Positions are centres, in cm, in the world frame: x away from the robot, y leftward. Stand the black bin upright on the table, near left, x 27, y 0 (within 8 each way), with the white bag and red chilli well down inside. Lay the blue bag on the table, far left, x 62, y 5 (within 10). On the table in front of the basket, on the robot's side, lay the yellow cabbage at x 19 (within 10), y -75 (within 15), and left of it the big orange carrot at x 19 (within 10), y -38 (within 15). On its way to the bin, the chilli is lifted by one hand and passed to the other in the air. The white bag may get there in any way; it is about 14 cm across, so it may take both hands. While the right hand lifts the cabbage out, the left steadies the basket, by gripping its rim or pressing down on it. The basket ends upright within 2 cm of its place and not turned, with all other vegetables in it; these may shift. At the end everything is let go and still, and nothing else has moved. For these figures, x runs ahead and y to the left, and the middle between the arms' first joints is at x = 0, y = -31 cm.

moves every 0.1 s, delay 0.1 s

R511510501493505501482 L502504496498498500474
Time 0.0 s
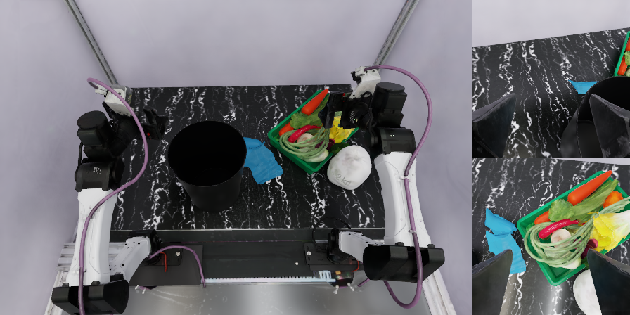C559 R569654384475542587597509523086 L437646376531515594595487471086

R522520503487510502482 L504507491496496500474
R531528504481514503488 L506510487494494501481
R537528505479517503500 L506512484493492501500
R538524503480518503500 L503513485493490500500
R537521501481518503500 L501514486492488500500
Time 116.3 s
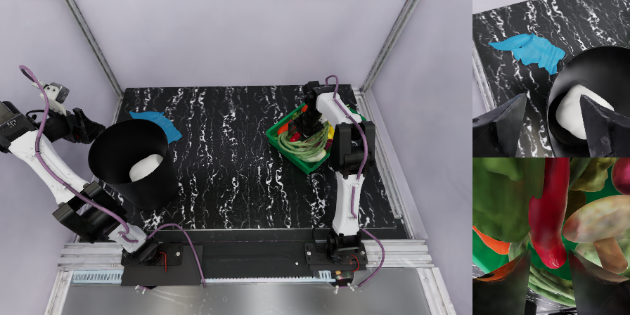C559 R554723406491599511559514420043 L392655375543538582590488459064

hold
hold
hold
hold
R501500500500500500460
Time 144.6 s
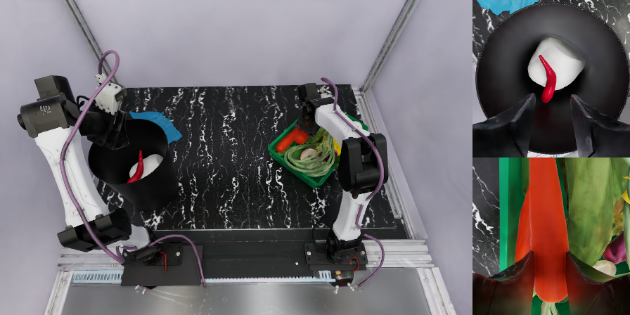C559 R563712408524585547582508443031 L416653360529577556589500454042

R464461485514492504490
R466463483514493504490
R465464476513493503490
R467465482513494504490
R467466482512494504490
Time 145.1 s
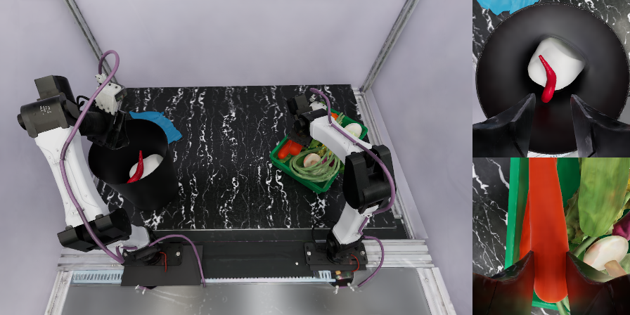C559 R553711393521584549588505454031 L416653360529577556589500454042

R469467481512496504490
R468467475512496504490
R470465481513496505490
R468467479512496506490
R465470477511495507490
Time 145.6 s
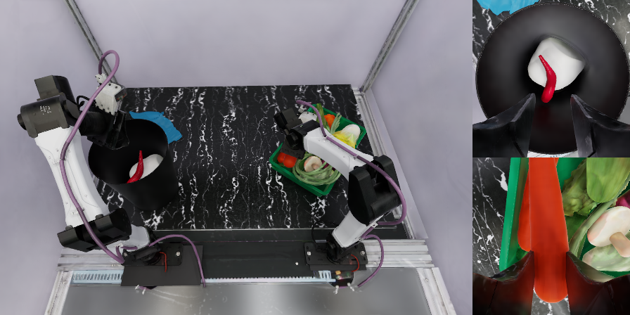C559 R548711383522584550591500459031 L416653360529577556589500454042

R463472472510495507490
R469472479510496507490
R469473478510497507490
R468475478510497508490
R464476473510497508490
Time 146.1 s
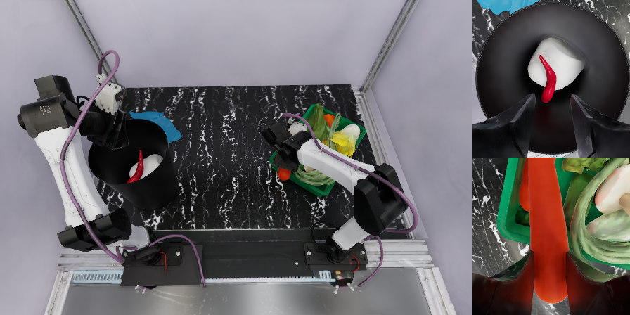C559 R541711370522584550594496467031 L416653360529577556589500454042

R466476477510497509490
R466480477509497510490
R466484477509498511490
R463486473509497511490
R464482481510498512490
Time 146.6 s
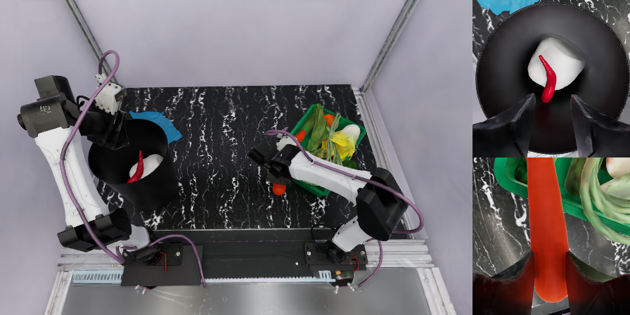C559 R534713357522584550596489475031 L416653360529577556589500454042

R466490482509499513490
R467499484509500514490
R467506483508499513490
R464502489509499514490
R463502498510500516490
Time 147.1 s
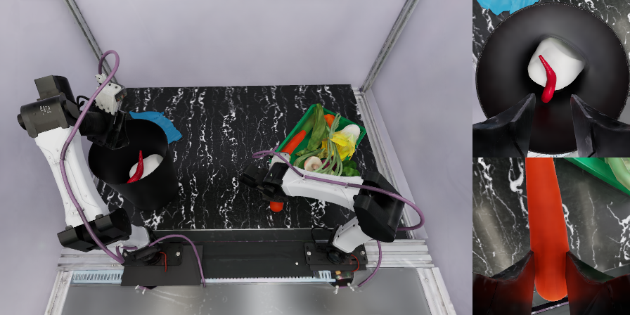C559 R531719344523584550597485481031 L416653360529577556589500454042

R464502505510501516490
R466503507510501516490
R465501508510501516490
R464498508510501517490
R464494509510501517490
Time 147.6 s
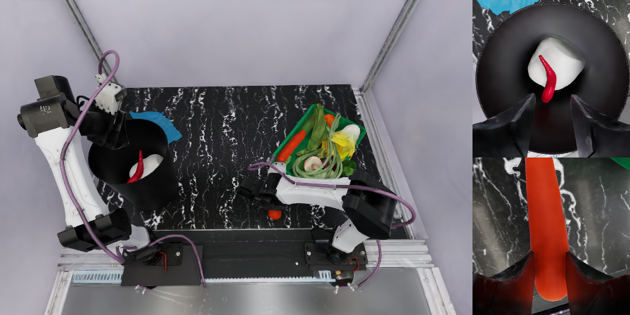C559 R531727341524583550597483481031 L416653360529577556589500454042

R464495508509500517490
R464497506508500517490
R464500505507500517490
R463503505506501518490
R463503505505501518490
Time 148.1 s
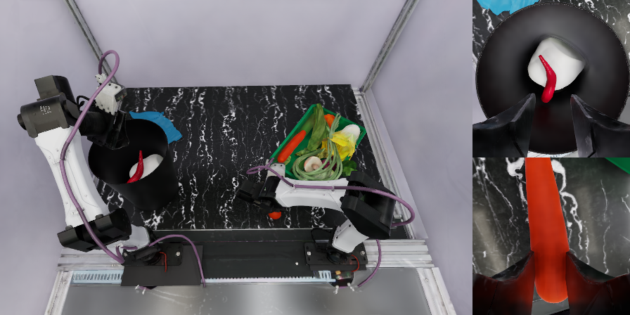C559 R531727342524580555597483483030 L416653360529577556589500454042

R463502504504502518490
R464502504504502519490
R463502503503502519490
R463502503503502519490
R463502503502502519490
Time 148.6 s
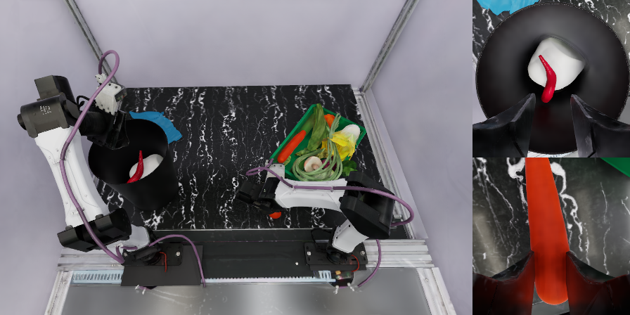C559 R531727342524579556597483482030 L416653360529577556589500454042

R463502503502501519490
R463502503502501519490
R463502502502501519490
R463502502502501519490
R463502502502501519490
R463502502502501519490
R463502502502501519490
R463502502502501519490
R500500500500500500490
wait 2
R497500500
R497500500
R497500500
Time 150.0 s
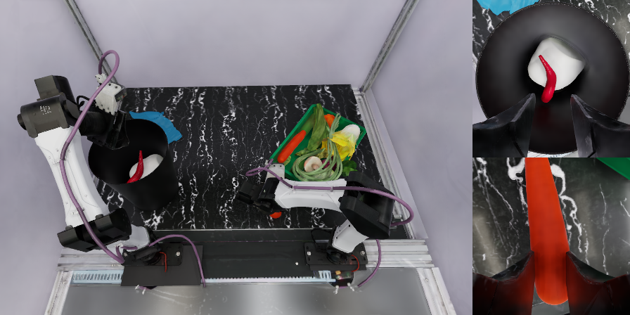C559 R531727342525578557597482483030 L416653360529577556589500454042

R497500500
R496500499
R496501499
R496501499500500502540
R496501499499500502540
R495491498499500503540 L515499504
R485473501502500508514 L529499508501500499500
R479461502504499511510 L541499512
R476452503505500513506 L546496512503499499500
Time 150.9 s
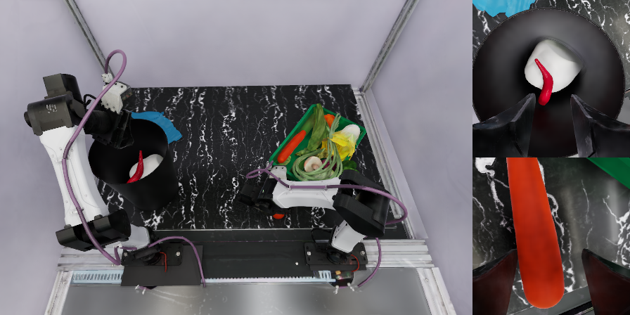C559 R537728340534578553594471483078 L423655362532579553587498450042

R477448504505500514500 L543492513505497499500
R480448503505500513500 L541491514505495499500
R487449504504502512500 L540491515505495498500
R492448505504503512500 L540492516505494498500
R496448507505504512500 L541493518505495498500
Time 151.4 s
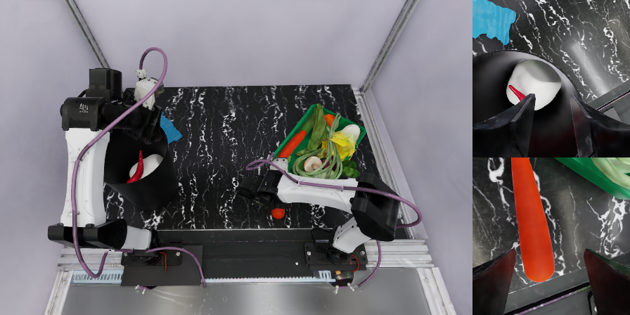C559 R536716341533578554595472482079 L439654366534577554585499448042

R502448511505505512500 L541495520504495498500
R505448512505506511500 L542496521504495498500
R508449514505506511500 L542494522504495498500
R509449515506506510500 L543491521506495497500
R511450515506506510500 L544488521508495496500
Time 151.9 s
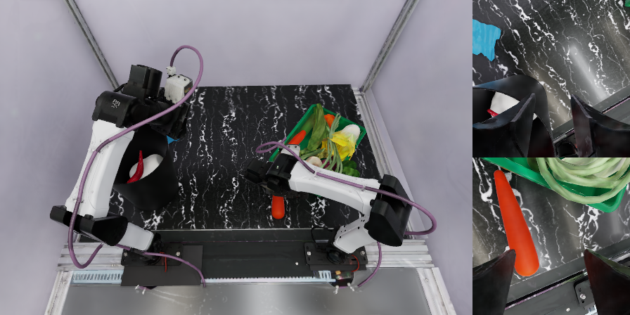C559 R542703345537578551593473474079 L456657370534578553585499447042

R512450515507505510500 L544487520509495496500
R514453517507505510500 L545488519509496496500
R516455519508505509500 L545490520509496495500
R517457521508506509500 L545493519508496495500
R518461524509506509500 L545496518508497495500
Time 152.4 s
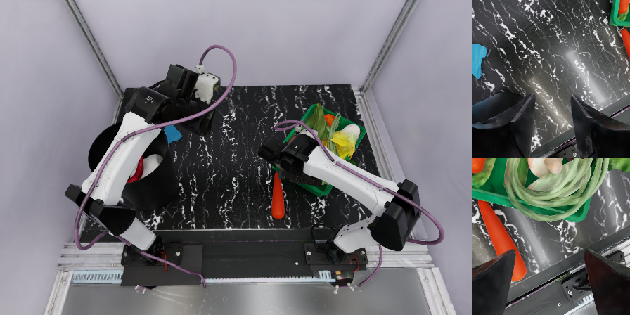C559 R553691351543578545589473463079 L475660375535576554584499446042

R519463526509505509500 L545499517508497495500
R519466527510505509500 L546500517509497494500
R519468529511504509500 L545504515509497494500
R518470531512504509500 L544510514508498495500
R517472534513504509500 L543516513506498496500
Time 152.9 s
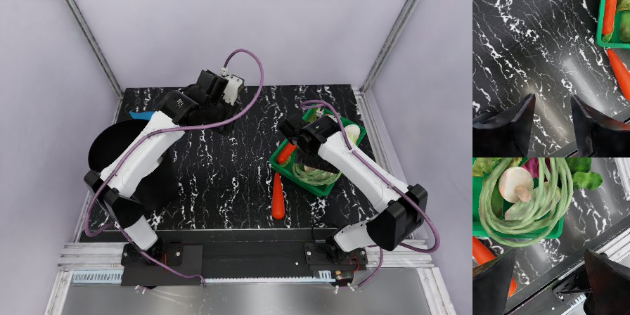C559 R566686357550578538583470454079 L490664379537573557584500445042

R514474538514504509500 L542519513506498496500
R513477542515504509500 L542520512506498496500
R513480545515503508500 L541520511506498495500
R514483547515503508500 L542519511507498495500
R514482548516503508500 L543519511507498495500
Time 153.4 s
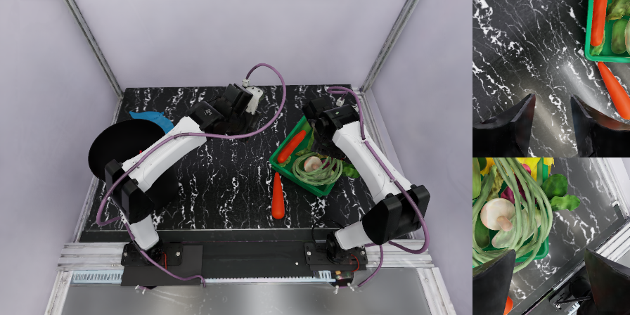C559 R579685364554578532577469445079 L504676381539572557583500444042

R514480550517503507500 L543519510507498495500
R515479551518504507500 L544519510507498495500
R516479552518504506500 L543520510506498495500
R518479552519504505500 L542520510506498494500
R519478552519504504500 L540522510506498495500
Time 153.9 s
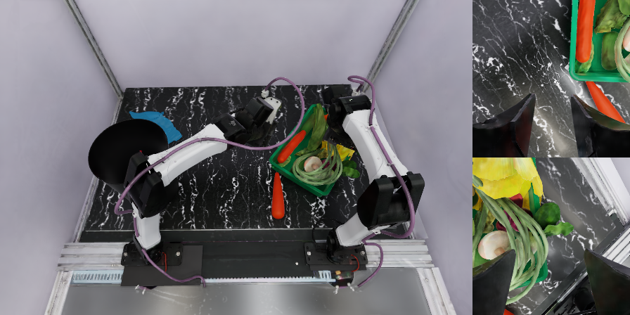C559 R591686373556579525572469437079 L518688383540570559582501443042

R519477552519504504500 L539522510506498495500
R518476552519504503500 L536521510506498495500
R511475545519502503500 L528513508505498495500
R508476541519501503500 L521510508505498495500
R505475539519501503500 L516506509505498495500
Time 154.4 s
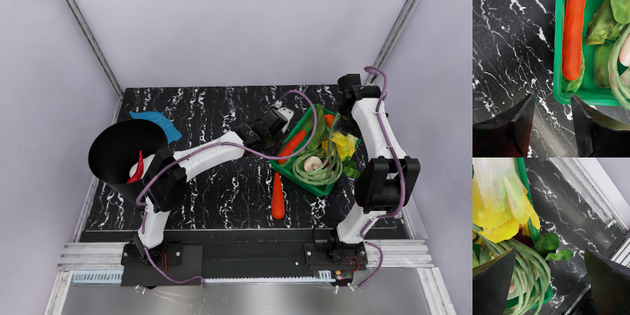C559 R601688383558579521566469431079 L529700385541569559582501442042

R506474539520501502500 L514508509505498496500
R505474539519501502500 L512511507504498497500
R503475536519500502500 L510511506503498498500
R501473535519500502500 L508507505503498498500
R501474533518500502500 L509503505504498497500
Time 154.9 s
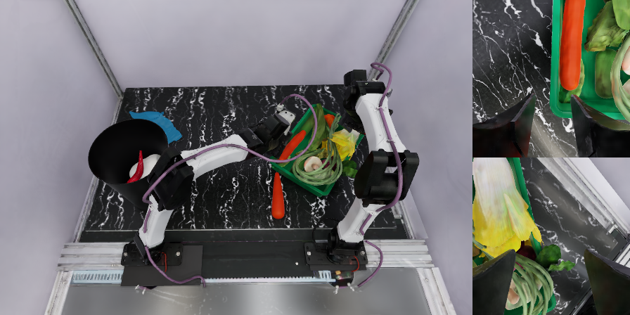C559 R606688387559579519563470429079 L532706387542568560582500442042

R500473532518500501500 L508503505504498497500
R500474532518500501500 L508504505503498498500
R500475530518500501500 L508505505503498498500
R499474529518500501500 L506503504503498498500
R498473528518499501500 L506498504503498498500
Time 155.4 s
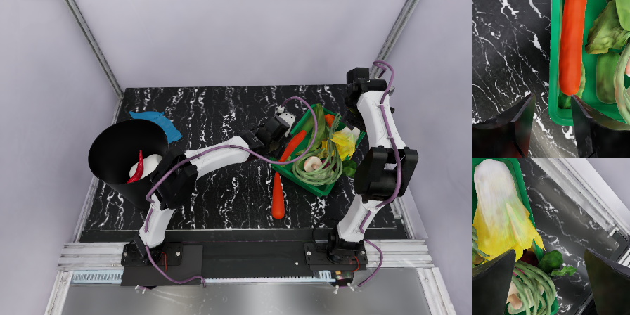C559 R607689389559579518562471427079 L533709388543567561582500442042

R496472528518499501500 L505495503503498498500
R495472527518498501500 L505494503503498498500
R495473527518499501500 L505494503503498498500
R495474526518499501500 L505494503503498498500
R495476524517499501500 L505494502503498498500
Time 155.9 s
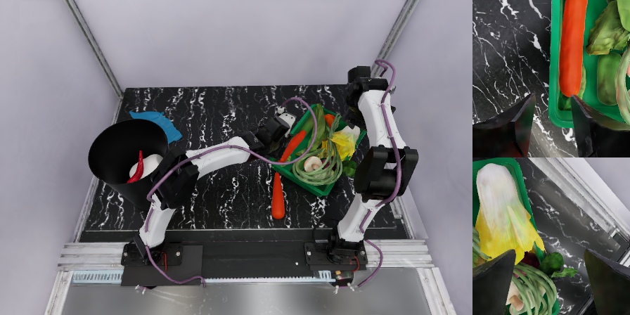C559 R608687391559578522562474426079 L533709389542566562582500443042

R495481519513499501500 L505496501
R496486512510499501500 L504496500
R498489506507500500500 L503497500
R498492502504500500500 L501498500
R498494499
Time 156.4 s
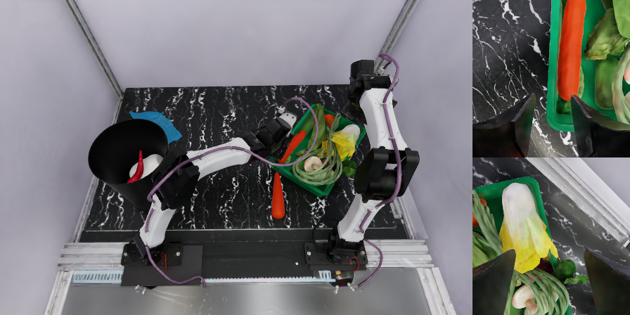C559 R607683396558576530563482424079 L534709389542565564583501444042

R499498498
R499500498
R500501498
R500501498
R500501498
R500501498
R500501498
R500501498
R500501498
R500501498
R500500498
L496510498499502500493
L493519496499503501493
L491523494498504501495
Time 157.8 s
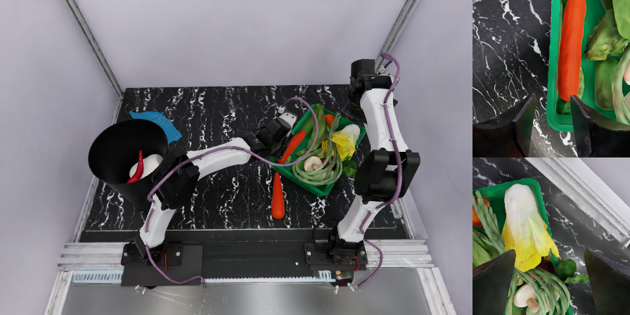C559 R607682396558576531563483424079 L535709389543564564583500444036

L490527494498503502500
L493521496499503501500
L496517498
L495514499
L495515499
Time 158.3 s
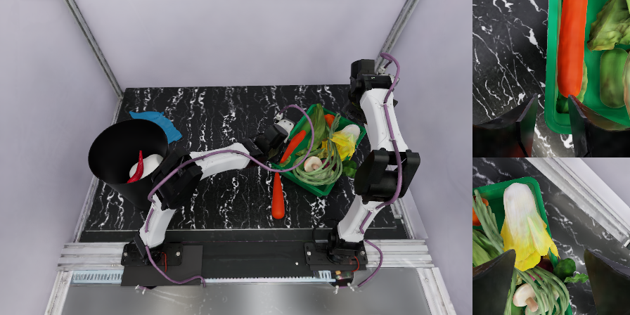C559 R607682396558576530563482424079 L533716387544565562582499443036

L495516499
L495518498499502502500
L493522498499502503500
L493524497498502503500
L492524497498502503500
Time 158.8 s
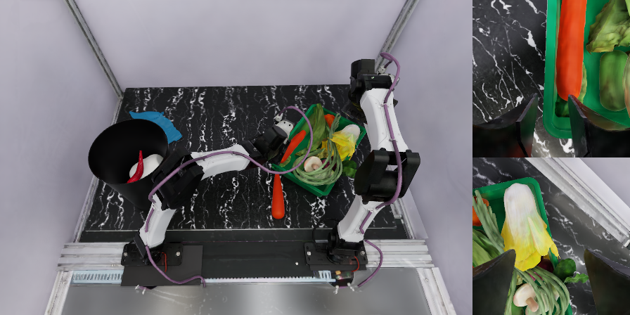C559 R607682396558576531563483424079 L534717387545563563582499443036

L493520497498502503500
L493517498498502503500
L493514498499502503500
L493514498499502503500
L493514498498502503500
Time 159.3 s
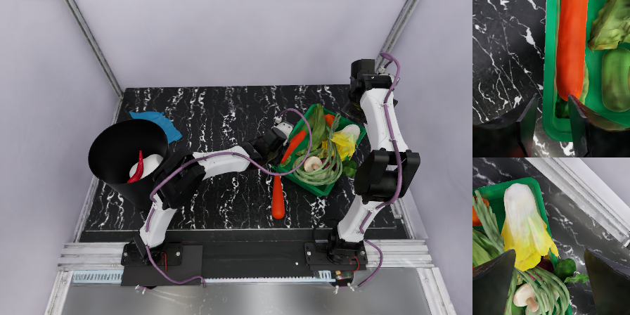C559 R607682396558576531563483424079 L534719387545564563582498443036

L492515497498502504500
L492513498498502504500
L494510499499501503500
L496505500
L496505499
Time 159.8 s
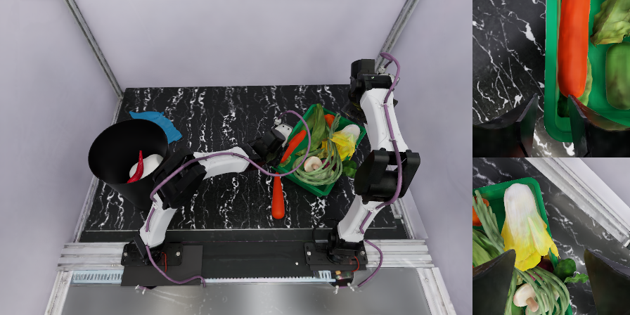C559 R607682396558576531563483424079 L533721387545564562581499441036

L497505498
L497505498
L497505498
L497505498
L497504498
L497504498
L497504498
L497504498
L497504498
L497504498499500502463
L497504498499500501463
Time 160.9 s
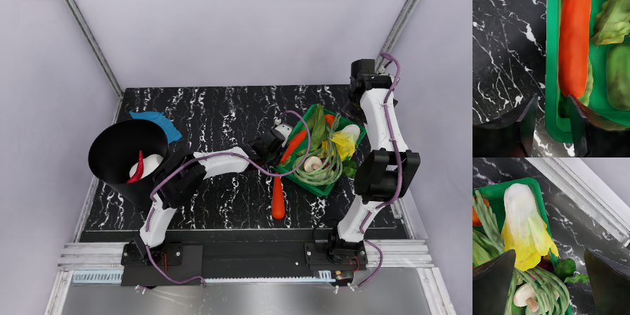C559 R607682396558576531563483424079 L533722387546564562581499441023

L497504498499500501477
L497504498499500502481
L497504498499500502481
L497504498499500502481
L497504498
L497504498
L497504498
L497504498
L497504498
L497504498
L498503499
L498502499
L498502499
L498502499
L498502499
L498502499
L498502499
L498502499
L498502499
L498502499
L498502499
R501503509 L499502508500501501490
R502504517501501500500 L500502516500502501490
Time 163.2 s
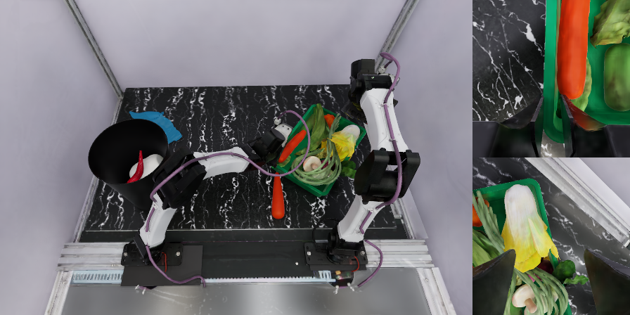C559 R607682396558576531563483424079 L533722387546564562581499441019

R502508525500502499500 L501502524500503501490
R502516528 L502502532500504501490
R502523527497502500500 L503502537500504501490
R502525525496502500500 L504502538501504500490
R502523523497502500500 L506502537502504499483
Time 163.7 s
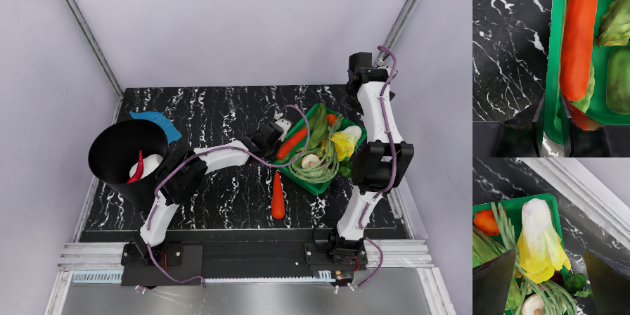C559 R607682405559574532562485423079 L532722393546567559579499439017

R503521525 L506501536502504499484
R502523523497502500500 L507501537502504499484
R502525523497502499500 L506501539503503499490
R502528521497502499500 L505501540503502499490
R501529519497501500500 L503501541503501499490
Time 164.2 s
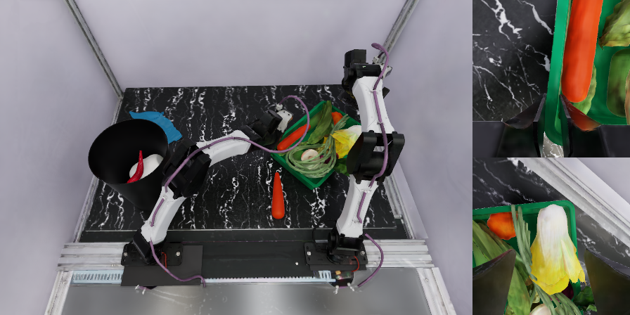C559 R608687415560573531560485421079 L534722403549568555575499434016

R501523514 L501501534504499498490
R502520516 L499501530504498499490
R502518516 L498501527504497499490
R502519518 L498501529504497499490
R501519514499501500500 L497501527505497499490
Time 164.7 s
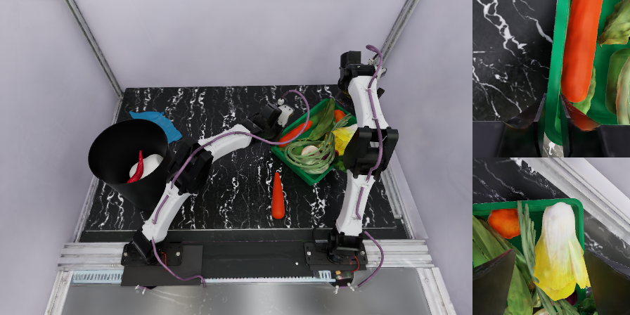C559 R609693420560574530559484421079 L536722408552568552572498431016

R501519512 L497501526505496499490
R501517510 L497501526505496499490
R501517510 L497501527505496499490
R501517510 L496501527505496499490
R501518510 L496501527505496499490
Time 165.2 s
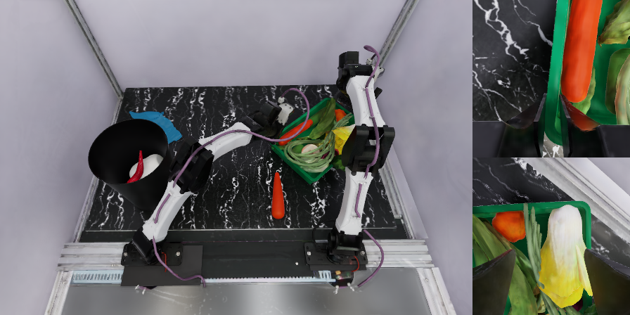C559 R609695422561574530559484421079 L536722410553568551571497430016

R501518509 L496501527505496498490
R500516507 L496501526505495498490
R500514506 L496501524505495498490
R500512505 L496500524505495498490
R500512504 L496501524505495498490
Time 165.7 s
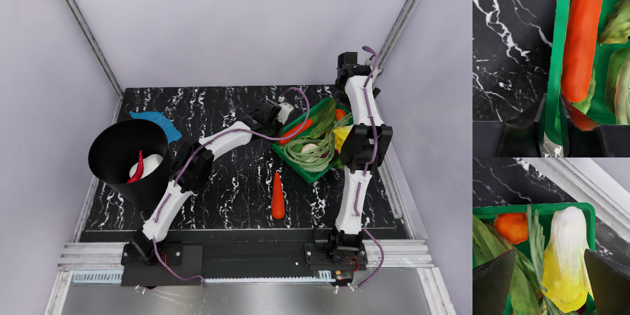C559 R609697424561574529559483421079 L536722410553568550571497429016

R500512504 L496501524505495498490
R500512504 L496501524505495498490
R500511504 L496501524505495498490
R500509503 L496501524505495498490
R500504501 L496500524505495498490
L496500524505495498490
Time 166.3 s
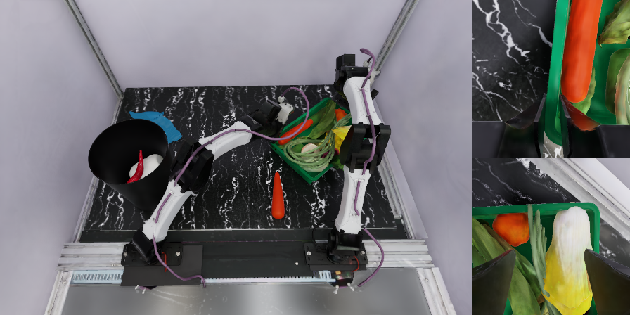C559 R609701425561574528559482421079 L536722411553568550571497429016

R500497500 L496501524505495498490
R500497499 L496501524505495498490
R500497499 L496501524505495498490
R500497499 L496501524505495498490
R500497499 L496501524505495498490
R500498499 L496501524505495498490
R500498499 L496500524505495498490
R500498499 L496501524505495498490
R500498499 L496500524505495498490
R500500500 L500500500500500500490
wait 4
L500499502
L500499502
L500499502
L500499502
R504502490500502500500 L500499502
R506504482500504500500 L500499502
R508504476500505500500 L500499502
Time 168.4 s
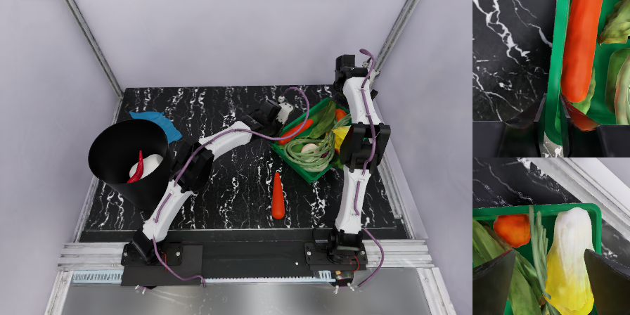C559 R609702424561575527558481421079 L536722411553568550571497429016

R507494483503504500500 L500499502
R509488488505504499500 L500499502
R510488490506504499500 L500499502
R511493487504504499500 L500499502
R510495487502504500500 L500499502
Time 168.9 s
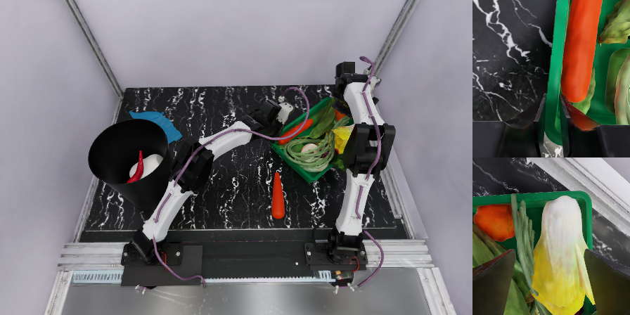C559 R609704418562575525556481419079 L536722411553568550571497429016

R510495488502504500500 L500499502
R509495489502503500500 L500499502
R509496487502503500500 L500499502
R508495488502503499500 L500499502
R507493492502503499500 L500499502
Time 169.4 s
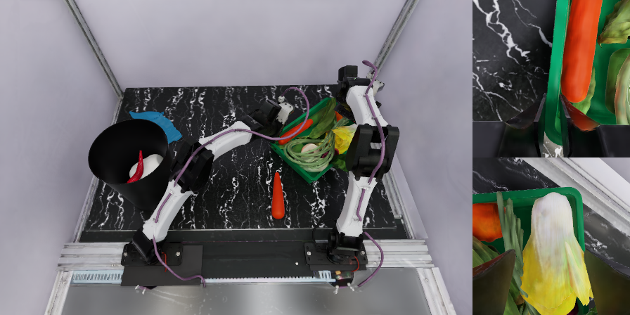C559 R611705415562575524554481418079 L536722411553568550571497429016

R506493495502502499500 L500499502
R506494496 L500499502
R505495496 L500499502
R505495495 L500499502
R505495496 L500499502
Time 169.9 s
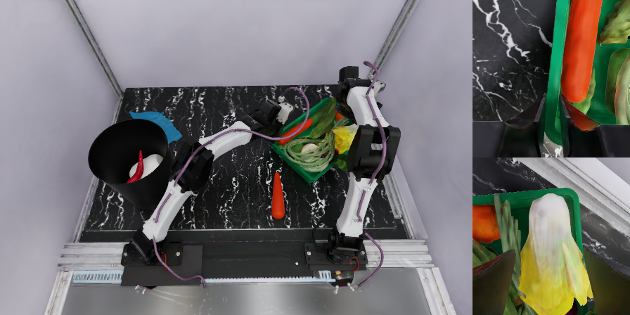C559 R612704414563574524553482417079 L536722411553568550571497429016

R504496497 L500499502
R502498499 L500499502
L500499502
R499502500 L500499502
R499502500 L500499502
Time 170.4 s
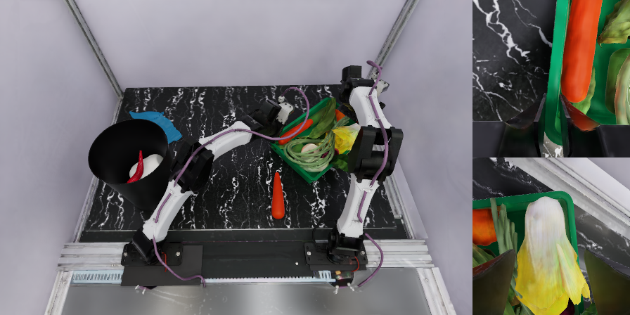C559 R613703413564573524552483416079 L536722411553568550570497429016

R499502500 L500499502
R499502500 L500499502
R499502500 L500499502
R499502500 L500499502
R499502500 L500499502
R499502500 L500499502
R499502500 L500499502
R500511501 L500499502
R502520501 L500499502
R503528502 L500499502
R505529505500499501500 L500499502
R506526507 L500499502
R507524508 L500499502
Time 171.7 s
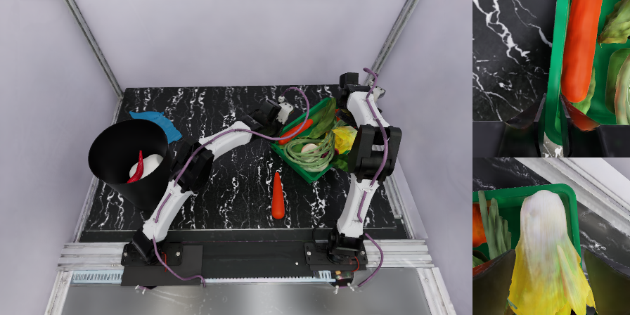C559 R613710412564574523552481417079 L536722411553568550570497429016

R505525507 L500499502
R503521507 L500499502
R502520507 L500499502
R502521506 L500499502
R502524503498498502500 L500499502
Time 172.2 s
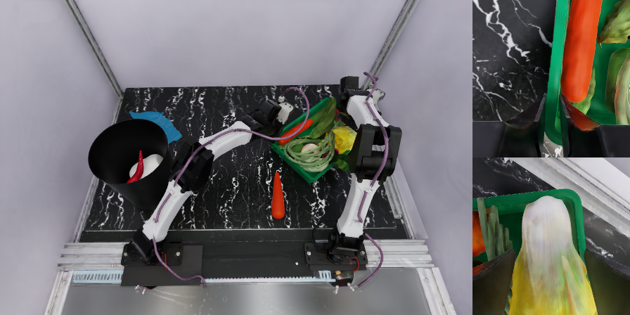C559 R615713413564572525552484416079 L536722411553568550570497429016

R502526502497498502500 L500499502
R503527502497498502500 L500499502
R502525504497498502500 L500499502
R501523504497498502500 L500499502
R500522503497498502500 L500499502
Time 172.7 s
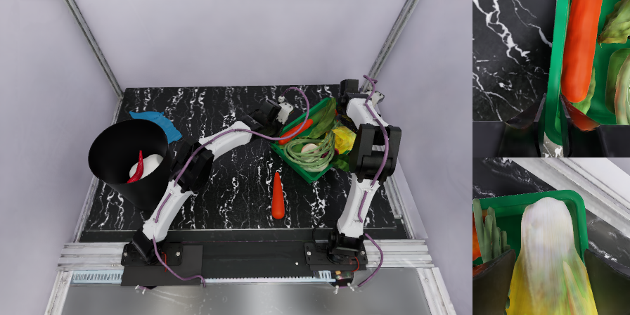C559 R615716414564572526552484416079 L536722411553568550570497429016

R500520502497498503500 L500499502
R500518501497499503500 L500499502
R500517501497499503500 L500499502
R499517501497499503500 L500499502
R499516501497499503500 L500499502
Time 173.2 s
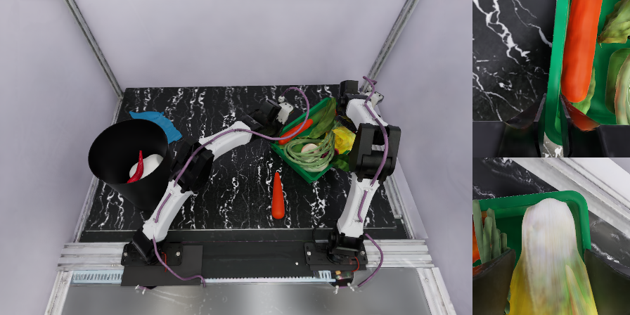C559 R616718414564572526552484416079 L536722411553568550570497429016

R499512500497499502500 L500499502
R498512500498499502500 L500499502
R498511500498500503500 L500499502
R498511500498500503500 L500499502
R498511500499500503500 L500499502
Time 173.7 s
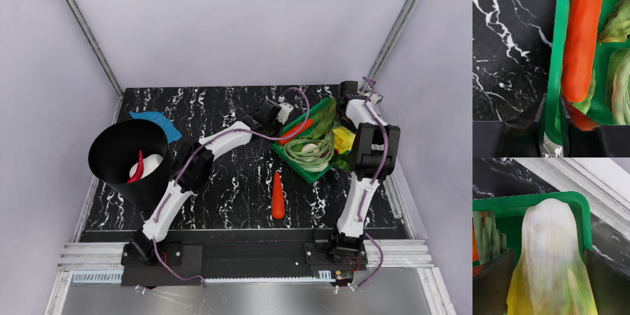C559 R616718414564572526553482417079 L536722411553568550570497429016

R498511499499500503500 L500499502
R498510499 L500499502
R498510499 L500499502
R498510499 L500499502
R498510499 L500499502
R498510499 L500499502
R498510499 L500499502
R498510499 L500499502
R498510499499501503460 L500499502
R498510499499501503460 L500499502
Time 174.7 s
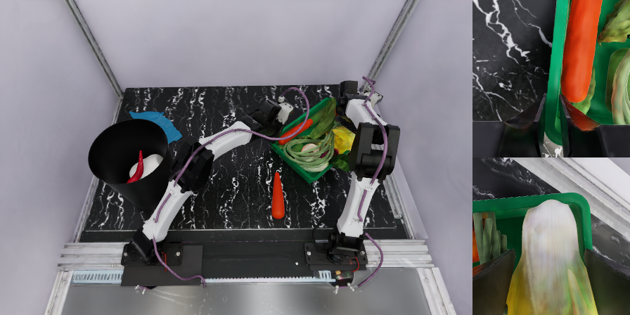C559 R616718415564572526553482417069 L536722411553568550570497429016

R497510498498500503460 L500499502
R497510497499501503460 L500500502
R497510497499501503460 L500499502
R497509497499501503460
R497510497498501503490
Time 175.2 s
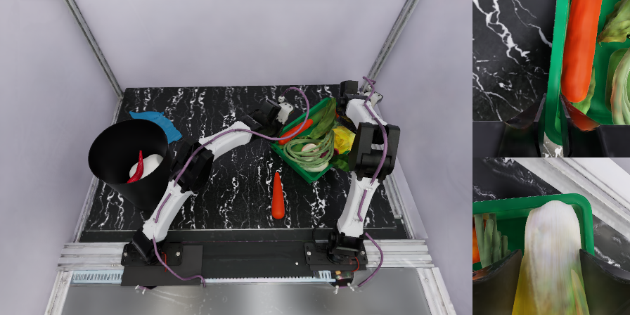C559 R616719415564572526554482417064 L536722411553568550570497429016

R497509497
R497509497
R497509497
R497509497
R497510497
R497510497
R497509497
R497509497
R497509497
R497509497
R497509497
R497509497
R496498497
R495487497
R495472497500501502490
R494457496501501500490
R494440495503500498490
R496425495505501495490
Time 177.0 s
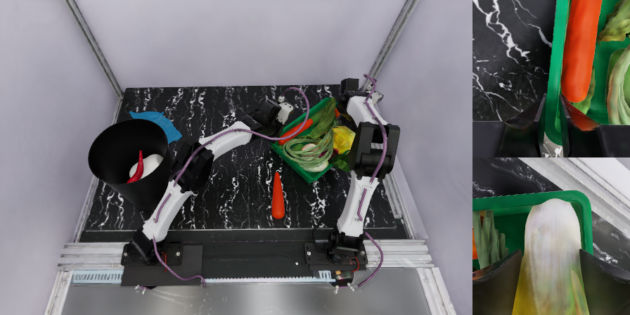C559 R616716414562575523554481418064 L536722411553568550570497429016

R499413492506501495490
R500423492506501495490
R501415488506501494490
R502410481505501494490
R502420482504501495490
